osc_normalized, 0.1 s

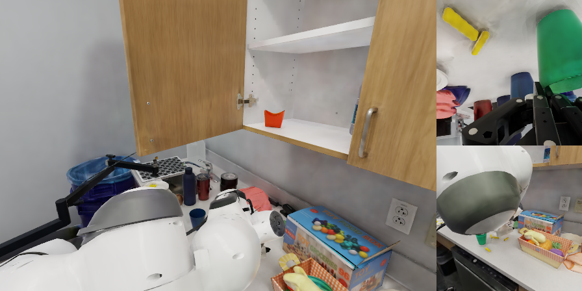R 516 275 95, -22 74 -64, -97 -14 17, 4. Camera 248 -382 700, 36 88 -30, 93 -37 0

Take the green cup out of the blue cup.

[-0.001, 0.001, -0.005, 0.000, 0.000, 0.000, 0.99]
